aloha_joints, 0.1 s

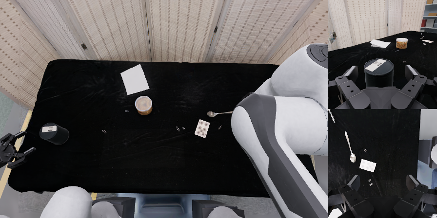R joints 0 -41 -1 -154 0 112 46, 327 -250 320, 0 1 -100, -100 3 0, 85. L joints 78 35 0 -120 -55 85 114, 293 577 131, 68 -71 -17, -72 -69 -1, 85. Camera 133 -9 861, 41 2 -91, 4 -100 -1
[1.356, 0.608, -0.008, -2.088, -0.966, 1.487, 1.990, 1.00, -0.004, -0.724, -0.011, -2.686, 0.005, 1.963, 0.805, 1.00]

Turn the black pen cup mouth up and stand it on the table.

[1.327, 0.673, -0.038, -2.087, -1.000, 1.564, 2.021, 1.00, -0.004, -0.724, -0.011, -2.686, 0.005, 1.963, 0.805, 1.00]
